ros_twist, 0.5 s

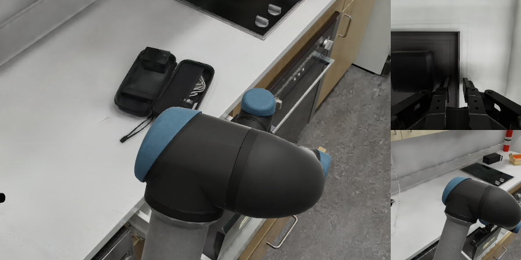R 612 -119 -127, -1 0 -100, 78 -63 -1, 20. Camera -118 38 952, 64 -1 -77, -2 -100 0

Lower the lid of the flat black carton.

twist: {linear: {x: -0.004, y: -0.002, z: 0.178}, angular: {x: 0.01, y: -0.01, z: 0.00}}
gripper: {position: 0.020}
